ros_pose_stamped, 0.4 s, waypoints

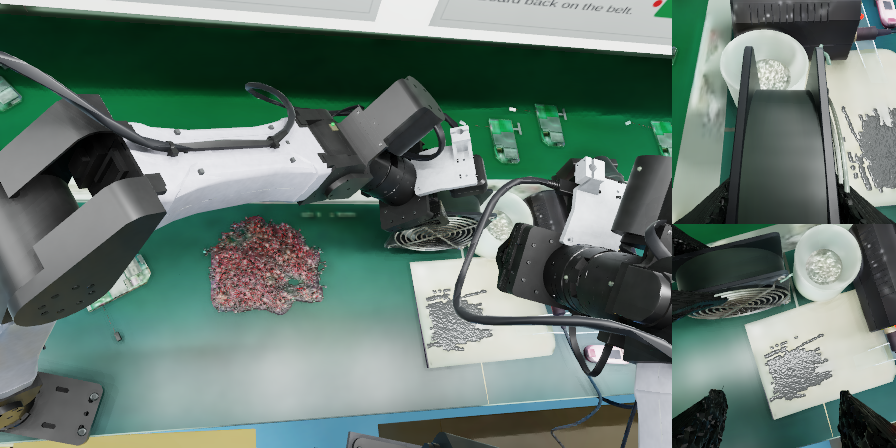R 230 -264 234, 44 0 -90, -2 -100 -1, 57. L 325 -194 128, 14 -78 -61, -98 -21 4, 41. Camera 5 3 718, 40 -11 -91, 18 -96 19
right_pose: {position: {x: 0.2303, y: -0.2637, z: 0.2344}, orientation: {x: -0.974, y: 0.012, z: -0.228, w: 0.003}}
right_gripper: {position: 0.0567}
left_pose: {position: {x: 0.3247, y: -0.1941, z: 0.1281}, orientation: {x: 0.703, y: -0.557, z: 0.332, w: 0.290}}
left_gripper: {position: 0.0409}

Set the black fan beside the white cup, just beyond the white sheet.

right_pose: {position: {x: 0.2300, y: -0.2637, z: 0.2342}, orientation: {x: -0.974, y: 0.012, z: -0.228, w: 0.003}}
right_gripper: {position: 0.0558}
left_pose: {position: {x: 0.3365, y: -0.1918, z: 0.0997}, orientation: {x: 0.722, y: -0.545, z: 0.337, w: 0.260}}
left_gripper: {position: 0.0000}
